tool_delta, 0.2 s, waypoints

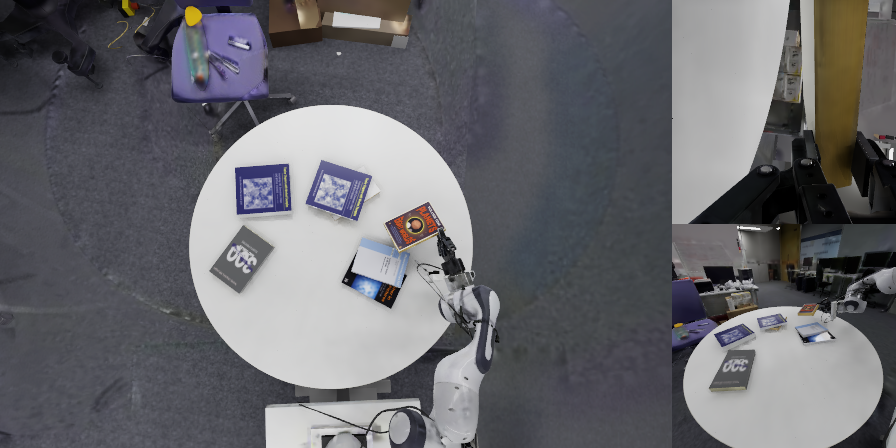R 394 1045 80, -26 17 95, -7 -98 16, 24. Camera 1168, 0 99 10, 100 0 0

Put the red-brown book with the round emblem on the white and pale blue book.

R512491497502501502476
